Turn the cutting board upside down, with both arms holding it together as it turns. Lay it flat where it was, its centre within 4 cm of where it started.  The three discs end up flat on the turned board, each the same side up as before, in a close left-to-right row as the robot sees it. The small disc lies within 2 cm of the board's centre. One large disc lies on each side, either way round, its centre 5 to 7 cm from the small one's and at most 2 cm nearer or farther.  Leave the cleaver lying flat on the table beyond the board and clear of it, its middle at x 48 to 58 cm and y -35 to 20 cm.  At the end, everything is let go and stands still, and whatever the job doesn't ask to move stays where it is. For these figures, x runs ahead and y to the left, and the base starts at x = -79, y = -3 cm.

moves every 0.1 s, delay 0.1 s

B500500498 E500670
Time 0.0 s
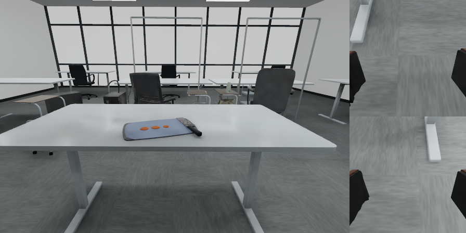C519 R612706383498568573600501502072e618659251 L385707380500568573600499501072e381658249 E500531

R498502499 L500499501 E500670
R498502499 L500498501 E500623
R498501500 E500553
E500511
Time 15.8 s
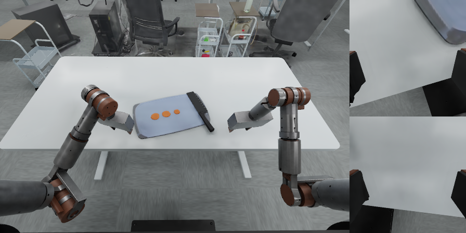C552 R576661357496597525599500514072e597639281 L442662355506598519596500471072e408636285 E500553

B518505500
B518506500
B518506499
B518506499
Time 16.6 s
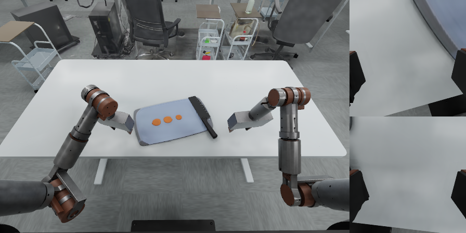C553 R573663358496597525599500513072e593640282 L439663357506598519596500471072e405638288 E500553

B518505499
B518505499
B518505500
B518505500
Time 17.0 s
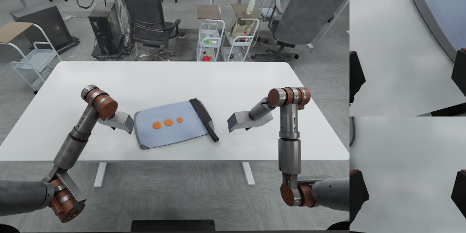C553 R576663356496597525599500515072e597640281 L442663354506598519596500472072e409638285 E500553

B518505499
B518505499
B518505500
B518505500
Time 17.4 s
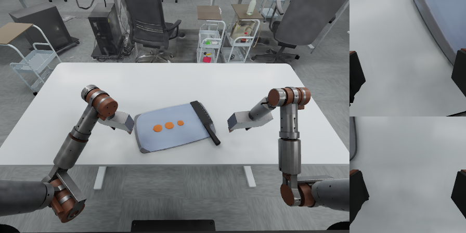C553 R577664353496597525599500514072e598641277 L443664351506598519596500471072e409638282 E500553

B518505499
B518505500
B518506500
B518506499
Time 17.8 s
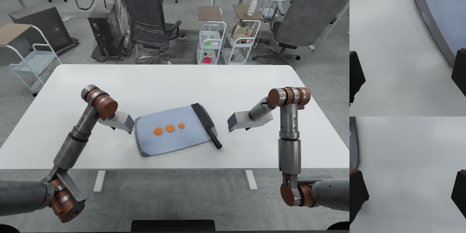C553 R575662363496597525599500513072e595640287 L442662363506598519595500470072e407637294 E500553

B518505499
B518505500
B518505500
B518505500
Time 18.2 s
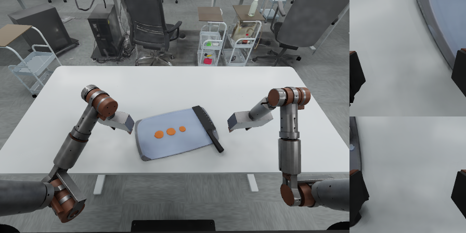C553 R573660359496597525599500513072e593637283 L439660358506598519596500470072e405634289 E500553

B518505500
B518505499
B518505499
B518505500
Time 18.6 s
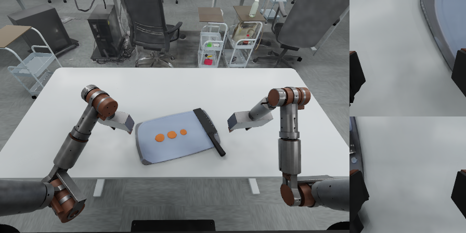C552 R575660356496597525599500514072e596638281 L442661355506598519596500471072e408635286 E500553

B518505500
B513504500
B508503499
hold
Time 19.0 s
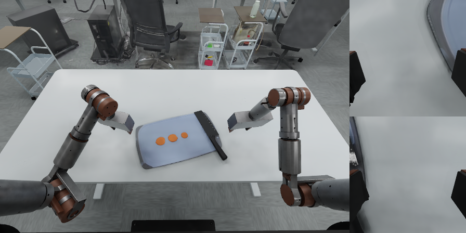C553 R574664356496597525599500513072e595641280 L441664355506598519596500471072e407638286 E500553

hold
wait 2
R495499497501499500500 L506500498499502500500
R489498494502498500500 L512501497499504501500
R477496488505494501500 L525503495497509502500
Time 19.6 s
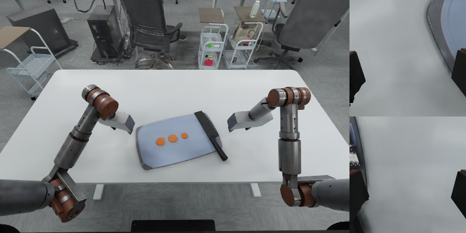C553 R572663354496596527599500516072e594642277 L445665354506598517594501466072e408637289 E500553

R467495483507491502500 L535504492496513502500e503490517
R461496478507490502500 L545505490495515503500e506486522
R457495476508489503500e501506477 L550507489494518504500
R466496481507491502500e505504483 L551505490494518504500
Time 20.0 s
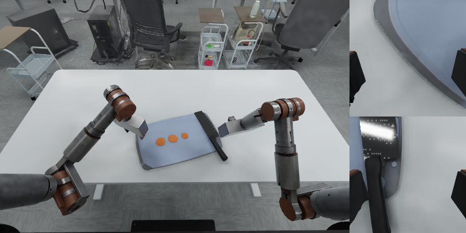C553 R556661346488592536596501529072e593644270 L462668350504600508585501447072e413632294 E500553

R476497486505494501500 L549505490495516504500
R483497490503496501500 L538503492496512502500e513480521
R487498492502497501500 L527502494497509502500e504481522
R493499496e513499506 L516501498498507502500
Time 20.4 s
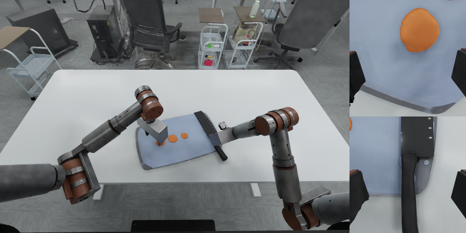C553 R547660341483590540593501536072e594645265 L479670346501600501572500431072e421625300 E500553

L513500498498505501500
L507500499
L502499500e496496506
Le495497506
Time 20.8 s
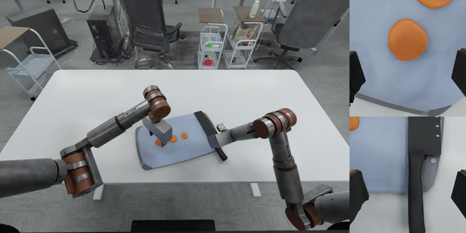C553 R547660341484590540593501537072e596645266 L483670345501600499569498428072e423622303 E500553

hold
hold
hold
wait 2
R501505503500500500488 L501504502501500500495
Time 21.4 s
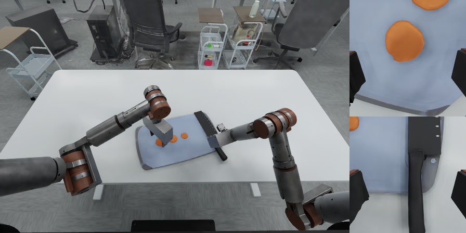C553 R547660341483590541593501537068e597645266 L483670346501600499569499427071e422622304 E500553

R501510505500500500488 L503509504501499500495
R502520507 L502511504
R502527511 L502511504e492492512
R502524508e514500500 L501509503e490490514
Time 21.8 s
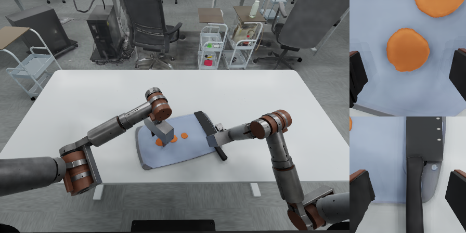C553 R547667345483589542593501537061e599646265 L485675347501600500570499428068e421621305 E500553

R502519506e513500502 L499505504
R502513505 L500502502
R501508503
R501505502 Le495494507
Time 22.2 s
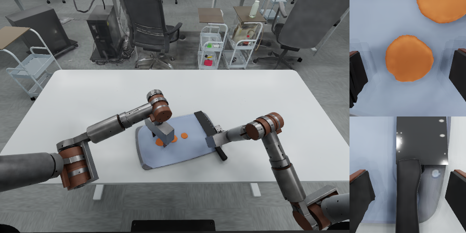C553 R548673348483589541593501536061e602646265 L484676348500600500570500428068e419619308 E500553

R501504501 Le495493508
R500502501
Re504499504
Re504499503
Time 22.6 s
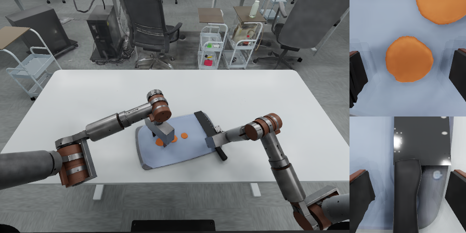C553 R548675348483590541593501536061e603646264 L484676348501600500570500428068e418619309 E500553

hold
hold
hold
hold
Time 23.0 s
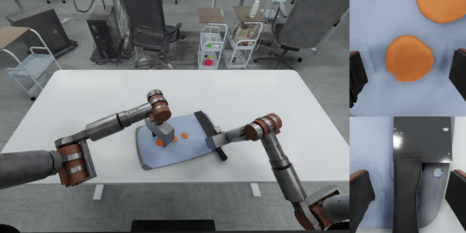C553 R548675348483590541593501536061e603646265 L484676348500600500570500428068e418618310 E500553

hold
L500500500
L500501500
L500502499
L500502500
L500502500
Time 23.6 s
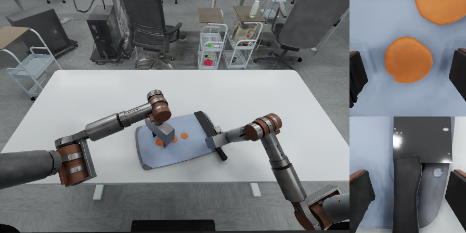C553 R548675348483590541593501536061e604646265 L484677348501600500570500428068e418618310 E500553

Re506498505 L500502500
Re507498506 L500502500e498496504
L500501499e498496504
L500501500
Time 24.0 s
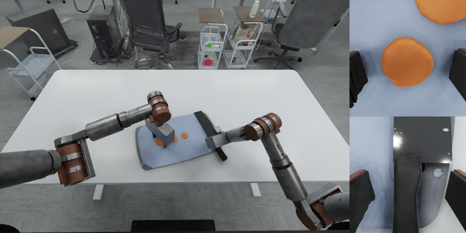C553 R548675348483590541593501536061e605646266 L484678348501600500569500428068e418618310 E500553

hold
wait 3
L500498500
L500497499
hold
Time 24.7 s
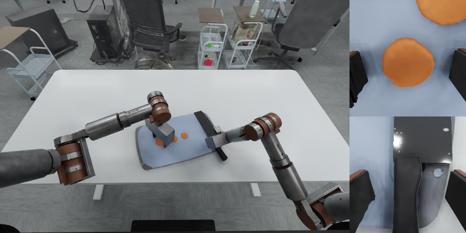C553 R548675348483590541593501537061e605646266 L485678348501600500570500428068e417618311 E500553

R500500500500500500460 L500499500500500500469
R500500500500500500460 L500500500500500500469
R500499500500500500468 L500500500500500500490
R500499500500500500481 L500499500500500500493
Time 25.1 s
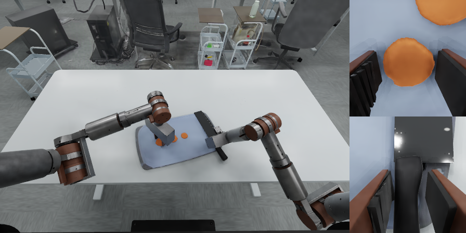C553 R548675348483590541593501537027e605646266 L484677348501600501570500428043e417618311 E500553

R500500500500500500482 L500500500500500500494
R500500500500500500482 L500500500500500500495
hold
L500500499500500500506
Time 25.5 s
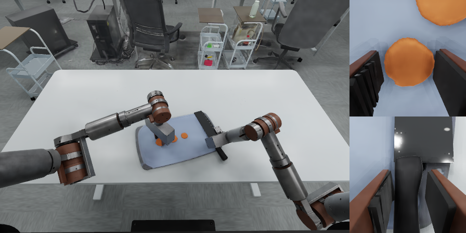C553 R548675348483590541593501537027e605646266 L484677348501600501570500428040e418618311 E500553

R500497500 L500497499
R500494500 L500495500
R500487501 L500488500
R500481501 L500482500
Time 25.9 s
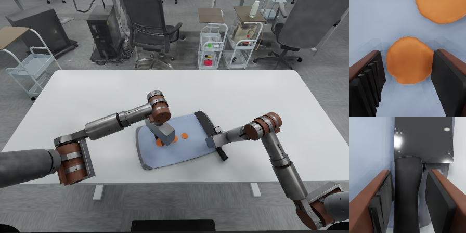C553 R548673347484590540593500537027e605645267 L484675347500600500569500428037e418618311 E500553

R499488501 L500489501
R499497501 L500497501500500500514
hold
L500500500500500500489
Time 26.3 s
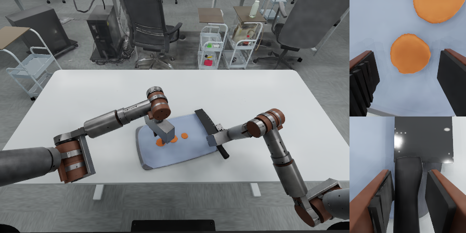C553 R549671348484590540593500537027e604645269 L484672348501600500569500428051e418617312 E500553

L500500500500500500486
hold
hold
hold
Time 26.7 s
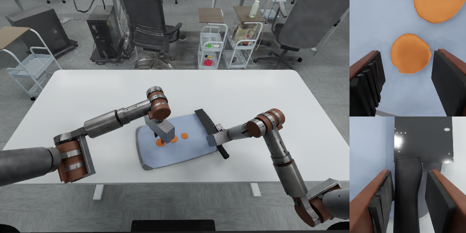C553 R549671348484590540593500537027e604645269 L484672348501600500569500428038e418617312 E500553

L500499500500500500534
L501498500500500500534
L501499500500500500513
hold
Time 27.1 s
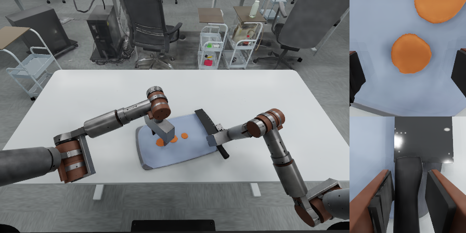C553 R549671348484590540593500537027e604645269 L484672348500600500570500428072e418617312 E500553

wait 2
L500504499
L501509498
L501509498
L501508498
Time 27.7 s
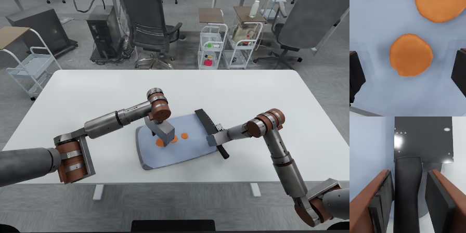C553 R549671348484590540593500537027e604645269 L484675348500600500570500429072e418617311 E500553

L500504499
hold
hold
hold
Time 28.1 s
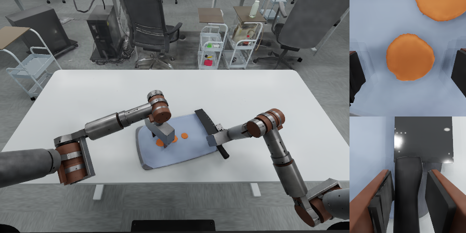C553 R549671348484590540593500537027e604645269 L484676347500600500570500429072e418618311 E500553

L500500500
L501501500
L501502500
hold
L501501500
L501502500
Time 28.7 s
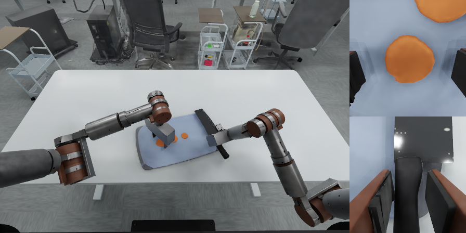C553 R549671348484590540593500537027e604645269 L485677347500600500570500429072e418618311 E500553

L501502500
L500502500
L500501499
L500501500
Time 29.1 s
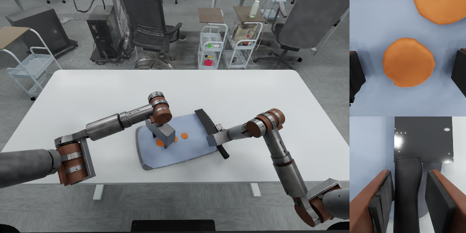C553 R549671348484590540593500537027e604645269 L485678347500600500570500429072e418618310 E500553

L500502500
L500500500
L500500500
hold
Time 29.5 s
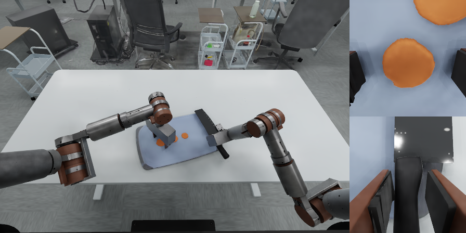C553 R548671348484590540593500537027e604645269 L485678347501600501570500429072e418618310 E500553

L500499500
L500498499
hold
L500500500500500500465
L500500500500500500465
L500499500500500500486
L500499500500500500493
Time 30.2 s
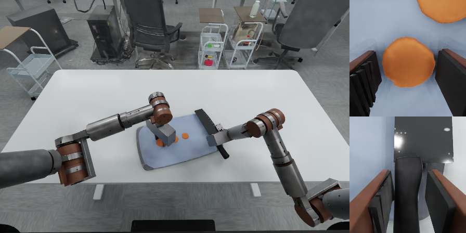C553 R549671348484590540593500537027e604645269 L485678347500600500570500429044e418618310 E500553

L500500500500500500493
L500500500500500500493
L499497500
L500494500
L501487500500500500504
L500482501
L500489501
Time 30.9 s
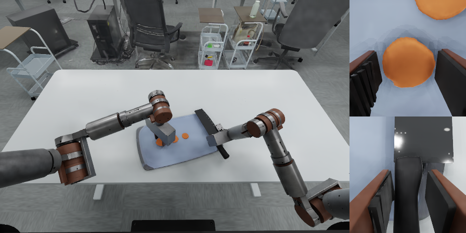C553 R549671348484590540593500537027e604645269 L485674347500600500570500428044e418617311 E500553

L500497500
hold
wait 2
R501494501 L493499501500498500500
R501488503 L487499502500497500500
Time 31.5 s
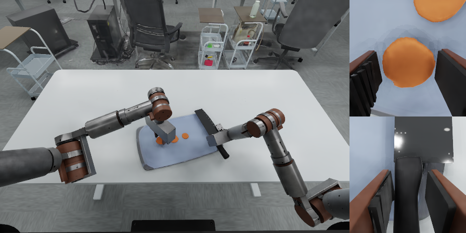C553 R549669348484590540593500537027e605644271 L484673347500600500571500429044e415618311 E500553

R509489519500497500490 L470500504500494500500
R517493534500495500490 L457499506500490500500
R524496545501495500490 L447500507500488500500
R526498551501494500490 L441500508500487500500
